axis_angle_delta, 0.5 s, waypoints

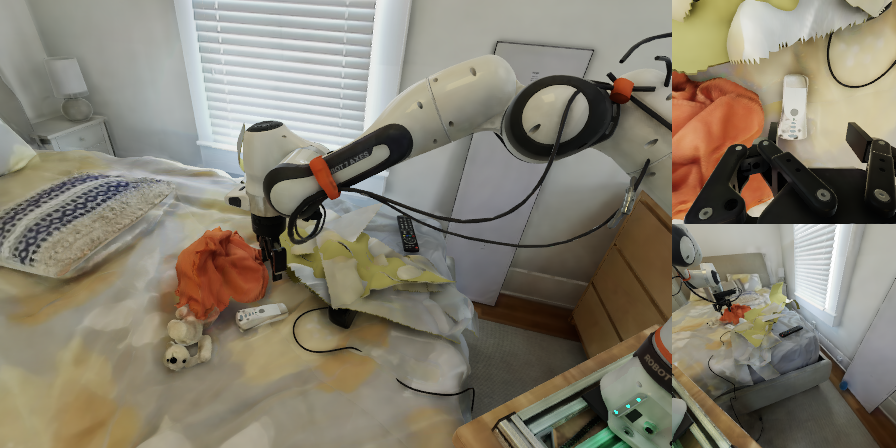R 569 510 151, 0 2 -100, -100 -6 0, 74. Camera -68 646 712, 75 -35 -56, -40 -91 4

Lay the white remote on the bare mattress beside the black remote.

position: -0.1 2.6 -1.7; rotation: -0.67 -0.01 -0.74 2.5; gripper: 7.4
